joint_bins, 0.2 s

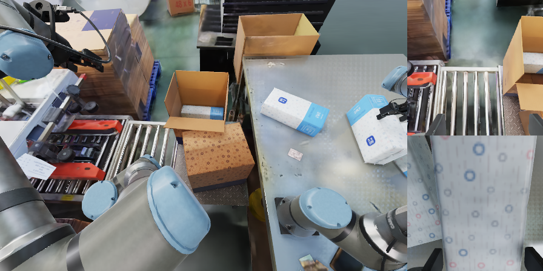R joints -128 -104 -106 -50 95 -211, 391 -797 476, 17 -2 -98, 12 99 0, 87. L joints -45 -53 -110 -85 71 41, 373 405 760, 50 0 -86, -1 -100 -1, 87. Camera -106 -8 1102, 54 5 -84, 3 -100 -4

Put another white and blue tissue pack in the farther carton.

128 127 128 129 128 128 255 128 128 128 128 128 128 254
